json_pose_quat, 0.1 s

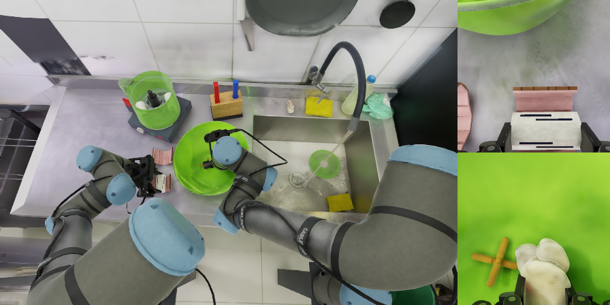R 413 105 294, 26 9 -96, 33 -94 0, 35. L 324 334 280, 5 -42 -91, -99 -12 0, 65. Camera 62 56 1223, 39 2 -92, 6 -100 0
{"right": {"position": [0.413, 0.105, 0.294], "rotation": [0.024, -0.976, -0.168, -0.136], "gripper": 0.035}, "left": {"position": [0.324, 0.334, 0.280], "rotation": [0.145, 0.730, -0.649, 0.162], "gripper": 0.065}}

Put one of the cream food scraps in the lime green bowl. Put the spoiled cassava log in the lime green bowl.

{"right": {"gripper": 0.060}, "left": {"position": [0.324, 0.336, 0.292], "gripper": 0.025}}
